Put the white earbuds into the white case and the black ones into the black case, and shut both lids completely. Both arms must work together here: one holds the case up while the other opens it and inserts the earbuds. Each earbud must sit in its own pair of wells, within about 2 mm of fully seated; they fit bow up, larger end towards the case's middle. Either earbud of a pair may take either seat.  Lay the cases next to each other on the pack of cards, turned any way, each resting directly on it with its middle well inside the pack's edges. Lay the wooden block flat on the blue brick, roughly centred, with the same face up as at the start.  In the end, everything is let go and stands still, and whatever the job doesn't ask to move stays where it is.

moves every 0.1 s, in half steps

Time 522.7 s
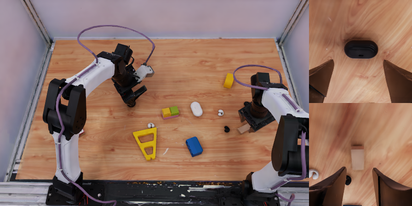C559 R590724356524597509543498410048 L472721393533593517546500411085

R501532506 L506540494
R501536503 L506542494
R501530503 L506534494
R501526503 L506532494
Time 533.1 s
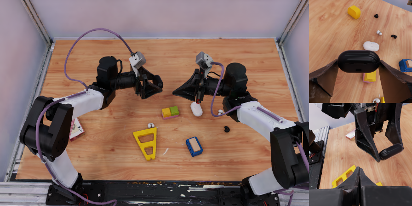C559 R515676372401502515515522596000 L504688386596508527528481406068

R498468463551468509500 L510388378539548451490
R498482475533478505500 L504404376539548459490
R498490484518486502500 L506424392534540470490
R500494488512492500500 L511440407530534476490
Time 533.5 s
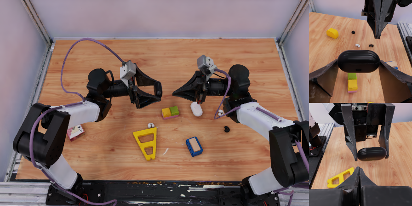C559 R514673369400497505505507600000 L504678371599488508507491401068

R500496493507494500500 L510456437523524484490
R502496494504496501500 L505470463517514489490
R501498496 L501482484509506494490
L500490493505502496490
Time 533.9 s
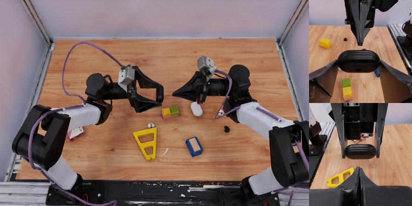C559 R514672368400497503503504600000 L505674365599484498498498400068

L499494494
L501494496
L501496496
hold
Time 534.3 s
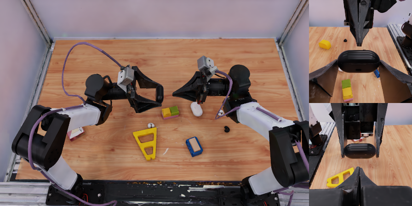C559 R514672368400497502502504600000 L505673364598483498498499400068

hold
hold
hold
hold
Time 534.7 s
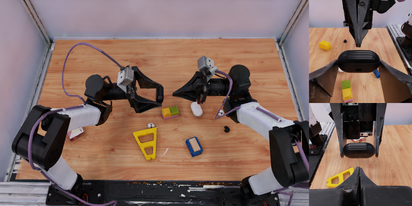C559 R514672368400497502502504600000 L505673364598482497497500400068

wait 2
R486496500
R471490500502500501500
R460486500
R450480503503504502500
R456478509503506502500
